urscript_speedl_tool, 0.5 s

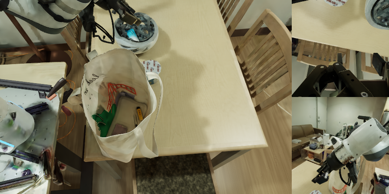R -43 512 593, 59 78 21, -38 4 92, 55. Camera 852, -1 88 47, 100 1 0

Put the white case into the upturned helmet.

speedl(in_tool([0.003, -0.092, -0.077, 0.13, -0.18, -0.69]), a=5)
rq_move(96)
